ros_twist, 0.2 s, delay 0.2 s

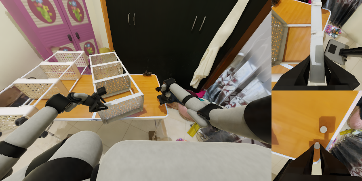R 548 -147 34, 11 4 -99, 40 -92 0, 17. L 402 258 188, 26 -58 -77, -91 -41 0, 35. Base. Camera 66 60 657, 71 2 -70, 2 -100 0

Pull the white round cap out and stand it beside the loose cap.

right_twist: {linear: {x: 0.003, y: 0.012, z: -0.003}, angular: {x: 0.03, y: -0.01, z: 0.01}}
right_gripper: {position: 0.003}
left_twist: {linear: {x: 0.000, y: 0.000, z: 0.000}, angular: {x: 0.00, y: 0.00, z: 0.00}}
left_gripper: {position: 0.022}
cmd_vel: {linear: {x: 0.000, y: 0.000}, angular: {z: 0.00}}
